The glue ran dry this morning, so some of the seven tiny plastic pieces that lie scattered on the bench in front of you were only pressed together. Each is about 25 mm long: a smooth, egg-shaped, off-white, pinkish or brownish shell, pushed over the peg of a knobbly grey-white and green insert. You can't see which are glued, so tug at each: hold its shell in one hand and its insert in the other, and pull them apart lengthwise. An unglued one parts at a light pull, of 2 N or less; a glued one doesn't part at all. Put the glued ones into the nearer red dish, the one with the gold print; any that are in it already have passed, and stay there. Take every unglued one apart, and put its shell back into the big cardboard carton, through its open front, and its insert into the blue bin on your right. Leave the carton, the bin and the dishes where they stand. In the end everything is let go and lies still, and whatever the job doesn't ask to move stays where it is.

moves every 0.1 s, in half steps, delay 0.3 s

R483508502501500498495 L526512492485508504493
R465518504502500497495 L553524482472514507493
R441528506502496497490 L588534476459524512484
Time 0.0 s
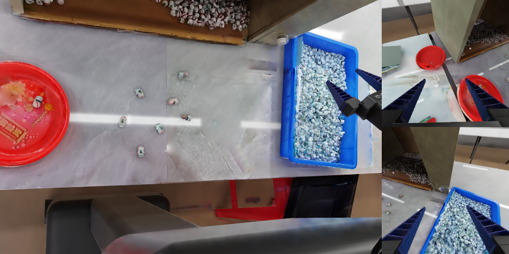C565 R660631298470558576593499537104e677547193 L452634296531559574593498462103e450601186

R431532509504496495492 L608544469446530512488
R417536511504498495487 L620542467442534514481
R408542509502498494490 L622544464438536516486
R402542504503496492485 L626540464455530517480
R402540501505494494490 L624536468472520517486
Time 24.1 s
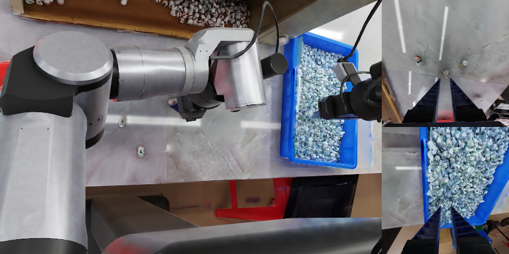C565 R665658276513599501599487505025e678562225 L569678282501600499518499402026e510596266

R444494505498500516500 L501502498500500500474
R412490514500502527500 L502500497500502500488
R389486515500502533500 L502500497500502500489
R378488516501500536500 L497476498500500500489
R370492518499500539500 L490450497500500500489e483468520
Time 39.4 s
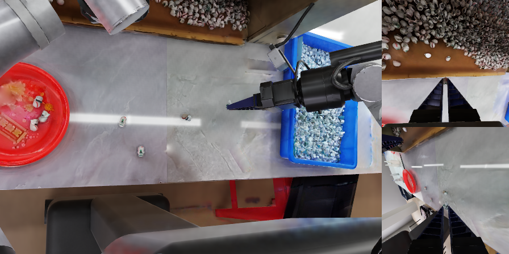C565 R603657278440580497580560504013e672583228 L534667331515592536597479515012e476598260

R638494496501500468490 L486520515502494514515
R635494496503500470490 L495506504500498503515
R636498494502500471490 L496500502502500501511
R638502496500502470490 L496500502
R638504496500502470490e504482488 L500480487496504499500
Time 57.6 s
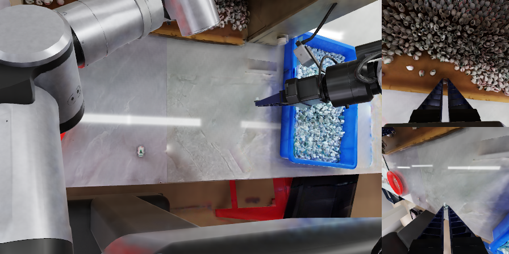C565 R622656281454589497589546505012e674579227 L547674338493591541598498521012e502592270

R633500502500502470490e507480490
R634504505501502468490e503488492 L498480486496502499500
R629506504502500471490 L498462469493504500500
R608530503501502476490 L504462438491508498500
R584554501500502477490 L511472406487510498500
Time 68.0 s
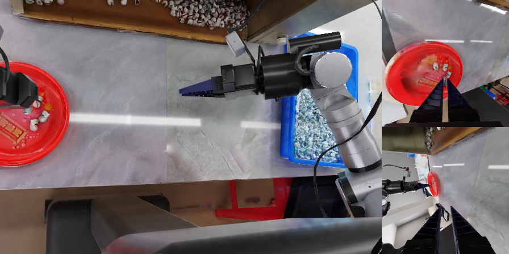C565 R564653283416554496554584503025e652608233 L489671272533595503594467504011e434569227

L499506492497500500516
L501502496497500500512
L501502496
L502502494
L500502493
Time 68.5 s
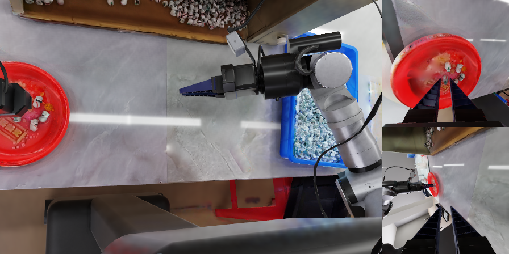C565 R564653283416554496554584503025e652608233 L486676271526596501596474505026e435572228

L501500496
hold
hold
hold
hold
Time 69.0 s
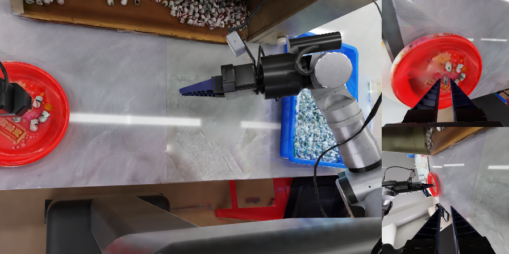C565 R565653283416554496554584503025e652608233 L486676270526596501596474505026e435571228

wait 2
L500478500
L500456500
L498434503
L500424503
L499430504
L499442504
L498470503
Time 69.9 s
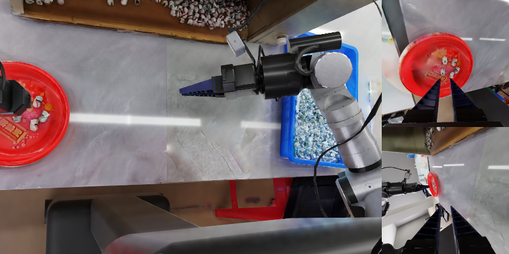C565 R565653283416554496554584503025e652608233 L486664269527596500596474506026e434565227

L498490503
hold
hold
hold
hold
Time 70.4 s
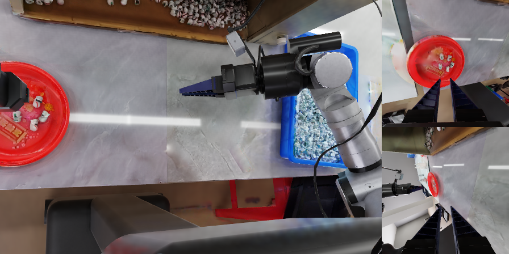C565 R565653283416554496554584503025e652608233 L486657270526596500596474505026e433558226

hold
hold
hold
hold
hold
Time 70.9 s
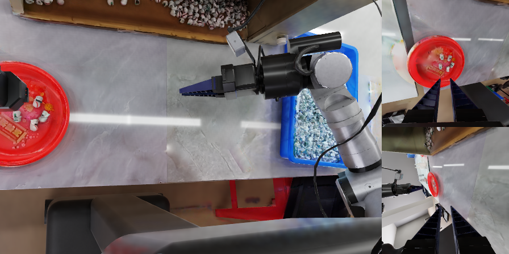C565 R565653283416554496554584503025e652608233 L486657270526596501596474505026e433558226

hold
hold
hold
hold
hold
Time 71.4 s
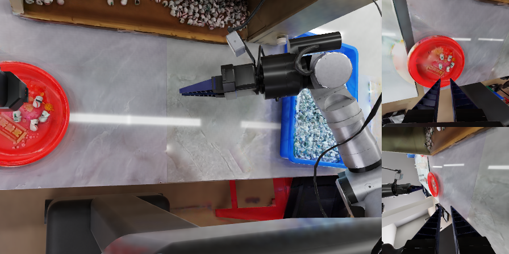C565 R565653283416554496554584503025e652608233 L486657270526596501596474505026e433558226

done
